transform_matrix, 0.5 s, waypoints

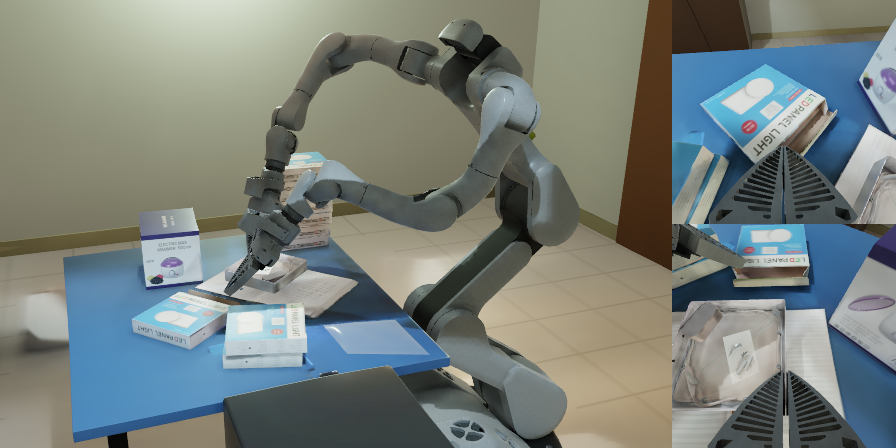R 530 -235 70, 37 33 -87, 65 -76 -1, 2. L 644 -15 67, 65 -7 -76, -12 -99 0, 0. Camera 970 1691 872, -32 -88 -34, -94 34 0
right matrix: 0.663 0.650 0.371 0.530 0.559 -0.760 0.333 -0.235 0.498 -0.013 -0.867 0.070; gripper: 0.002
left matrix: 0.752 -0.115 0.649 0.644 -0.089 -0.993 -0.073 -0.015 0.653 -0.003 -0.758 0.067; gripper: 0.000

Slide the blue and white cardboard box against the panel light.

right matrix: 0.663 0.650 0.371 0.530 0.559 -0.760 0.333 -0.235 0.498 -0.014 -0.867 0.070; gripper: 0.000
left matrix: 0.751 -0.112 0.651 0.644 -0.082 -0.994 -0.076 -0.014 0.655 0.003 -0.755 0.044
